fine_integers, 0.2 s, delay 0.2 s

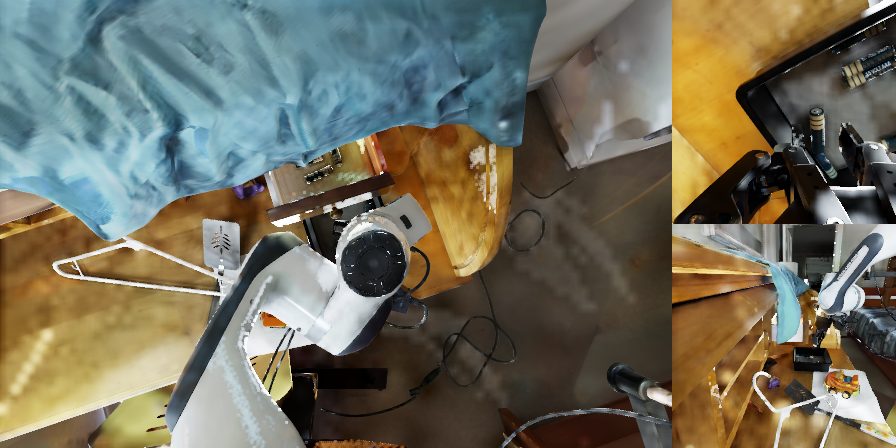R 606 -194 77, 19 -9 -98, 20 98 -5, 25. Camera 544 -123 773, 10 0 -99, 0 -100 0
60567,-19381,7708,2829,29223,-1108,2548

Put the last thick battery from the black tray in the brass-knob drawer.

61724,-19056,4631,2821,29188,-1142,2510
